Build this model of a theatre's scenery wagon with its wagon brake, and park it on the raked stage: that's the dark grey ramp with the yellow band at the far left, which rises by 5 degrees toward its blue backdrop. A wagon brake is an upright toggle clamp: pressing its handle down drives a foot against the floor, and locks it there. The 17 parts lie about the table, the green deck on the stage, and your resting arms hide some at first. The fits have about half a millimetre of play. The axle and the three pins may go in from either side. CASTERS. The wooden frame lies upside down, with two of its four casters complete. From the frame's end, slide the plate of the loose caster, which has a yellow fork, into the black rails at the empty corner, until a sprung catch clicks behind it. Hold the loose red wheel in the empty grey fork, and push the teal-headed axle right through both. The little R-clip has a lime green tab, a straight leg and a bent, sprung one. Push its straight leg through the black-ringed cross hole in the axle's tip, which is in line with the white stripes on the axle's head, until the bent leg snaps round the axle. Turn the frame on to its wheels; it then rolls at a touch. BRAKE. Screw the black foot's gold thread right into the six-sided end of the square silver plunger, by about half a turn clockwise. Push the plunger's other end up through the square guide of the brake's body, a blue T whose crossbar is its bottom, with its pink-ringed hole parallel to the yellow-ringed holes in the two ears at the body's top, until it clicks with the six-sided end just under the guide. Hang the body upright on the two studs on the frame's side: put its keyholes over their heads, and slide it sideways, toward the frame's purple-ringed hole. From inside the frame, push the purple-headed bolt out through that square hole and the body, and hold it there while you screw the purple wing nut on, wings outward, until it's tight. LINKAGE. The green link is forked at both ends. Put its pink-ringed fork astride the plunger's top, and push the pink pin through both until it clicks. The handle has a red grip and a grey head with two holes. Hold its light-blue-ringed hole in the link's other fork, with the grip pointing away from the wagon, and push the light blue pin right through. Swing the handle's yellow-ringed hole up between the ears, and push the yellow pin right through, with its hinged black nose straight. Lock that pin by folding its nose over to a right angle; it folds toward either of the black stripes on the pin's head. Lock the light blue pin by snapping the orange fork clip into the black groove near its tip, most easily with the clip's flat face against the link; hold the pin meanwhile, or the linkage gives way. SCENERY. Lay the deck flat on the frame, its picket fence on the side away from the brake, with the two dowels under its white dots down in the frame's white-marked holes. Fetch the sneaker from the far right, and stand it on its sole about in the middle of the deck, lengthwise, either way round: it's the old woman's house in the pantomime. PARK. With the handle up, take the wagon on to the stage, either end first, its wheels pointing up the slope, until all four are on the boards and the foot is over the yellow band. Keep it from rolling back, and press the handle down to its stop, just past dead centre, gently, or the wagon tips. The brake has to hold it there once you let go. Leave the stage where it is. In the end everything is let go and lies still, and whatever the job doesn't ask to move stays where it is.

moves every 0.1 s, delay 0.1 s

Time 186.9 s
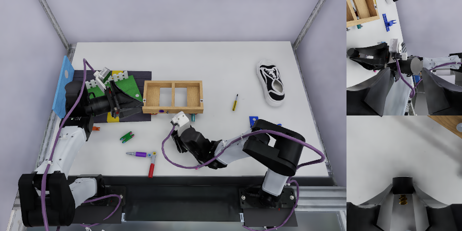C561 R506733353446551567578501562030 L474679359590515542524405482052

R502456504505483502490
R502461505506477502490
R503472501506473499490
R503479496505471498490
